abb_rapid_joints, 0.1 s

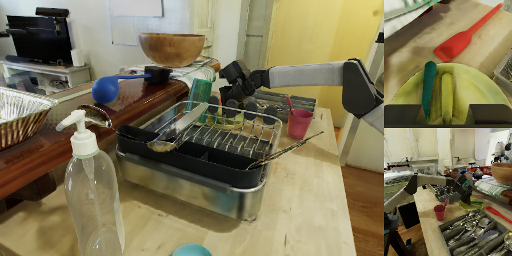R joints -13 147 134 -30 26 26, 610 -203 20, 54 -58 -61, -75 -66 -5, 13. Camera 382 619 380, 37 -82 -44, -91 -42 2
MoveAbsJ [-13.3,147.4,134.5,-29.8,25.9,25.7], vmax, fine, tool0;
g_MoveTo 12.9;

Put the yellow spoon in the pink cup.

MoveAbsJ [-13.6,142.1,139.7,-38.6,25.7,26.7], vmax, fine, tool0;
g_MoveTo 0.0;
